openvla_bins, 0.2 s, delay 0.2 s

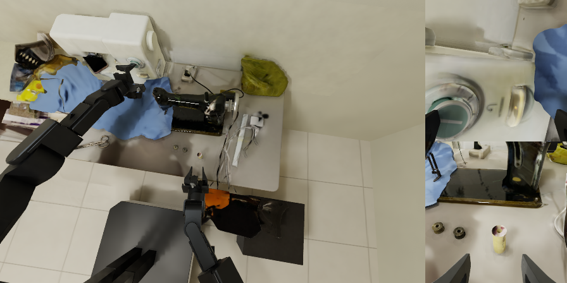R -64 117 797, 2 -82 58, 100 3 0, 43. L -333 -289 851, 39 -66 64, 10 73 68, 99. Camera 891, 0 -27 -96

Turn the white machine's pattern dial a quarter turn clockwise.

128 128 128 128 128 128 112 127 127 129 131 121 132 255
